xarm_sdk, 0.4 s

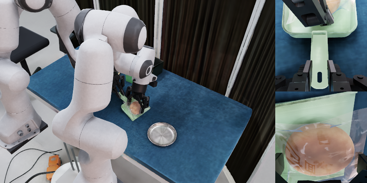R 399 -112 27, -35 -4 -94, -13 -99 9, 85. L 427 12 36, -8 -59 -80, -99 14 -1, 18. Camera -305 -687 1016, 57 45 -69, 62 -79 0
right.set_servo_cartesian([399.3, -112.0, 27.4, 174.5, 19.8, -9.7])
right.set_gripper_position(850)
left.set_servo_cartesian([427.0, 11.8, 36.1, -179.4, -36.8, -98.5])
left.set_gripper_position(183)

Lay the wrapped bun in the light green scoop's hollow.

right.set_servo_cartesian([407.0, -109.3, 47.2, 174.5, 19.8, -9.8])
left.set_servo_cartesian([427.0, 11.8, 36.1, -179.2, -36.8, -98.6])
left.set_gripper_position(41)
